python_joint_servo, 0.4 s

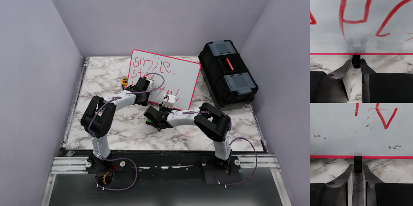R joints 59 113 63 -16 61 62, 311 -37 34, 84 -28 -45, -31 -95 1, 13. L joints -30 106 65 -16 -4 -9, 367 104 30, 50 -21 -84, -35 -94 3, 14. Camera -163 42 954, 49 0 -87, -1 -100 0
right.servo_j([1.034, 1.980, 1.108, -0.276, 1.068, 1.091])
right.gripper.move(0.013)
left.servo_j([-0.523, 1.846, 1.134, -0.280, -0.063, -0.158])
left.gripper.move(0.014)

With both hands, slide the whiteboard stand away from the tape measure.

right.servo_j([0.875, 1.736, 0.698, 0.352, 0.853, 0.534])
right.gripper.move(0.000)
left.servo_j([-0.697, 1.882, 1.238, -0.413, -0.299, -0.505])
left.gripper.move(0.000)
